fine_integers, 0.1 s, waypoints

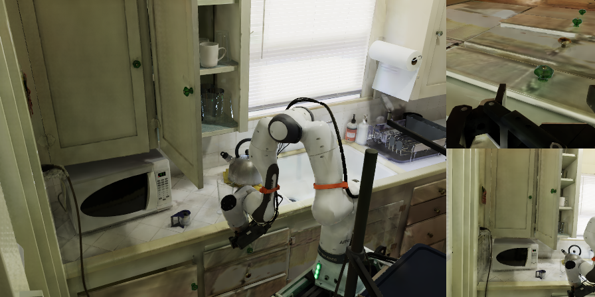R 403 42 -70, 10 -46 -88, 28 86 -42, 88. Camera -649 1148 1142, 67 -60 -43, -67 -74 0
40321,4186,-6953,3697,28740,-6855,8840

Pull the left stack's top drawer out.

40817,4043,-8417,3749,28597,-6858,8840
